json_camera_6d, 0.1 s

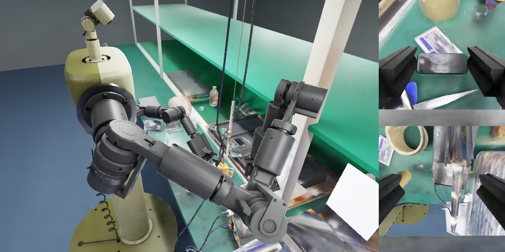R 217 195 737, -2 83 56, 35 53 -77, 78. L 125 226 1031, 50 86 -7, -74 38 -55, 57. Camera 828, 0 -83 -56
{"right": {"position": [0.217, 0.195, 0.737], "rotation": [0.937, -0.176, 0.301, 0.348, 0.532, -0.772], "gripper": 0.078}, "left": {"position": [0.125, 0.226, 1.031], "rotation": [0.450, -0.330, -0.830, -0.743, 0.378, -0.553], "gripper": 0.057}}

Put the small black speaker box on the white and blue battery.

{"right": {"position": [0.217, 0.195, 0.737], "rotation": [0.937, -0.176, 0.301, 0.348, 0.532, -0.772], "gripper": 0.078}, "left": {"position": [0.149, 0.250, 1.020], "rotation": [0.448, -0.333, -0.830, -0.742, 0.379, -0.553], "gripper": 0.054}}
